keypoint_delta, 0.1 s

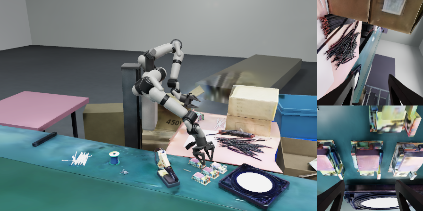R 257 793 1314, 30 91 -28, 70 -1 71, 66. L 276 668 1856, 87 21 -45, 25 -97 4, 44. Base. Camera 863, 0 34 94, 100 0 0

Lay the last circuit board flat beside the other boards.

R490453510499499496505499502 L500500500501496500499504499 B500500500
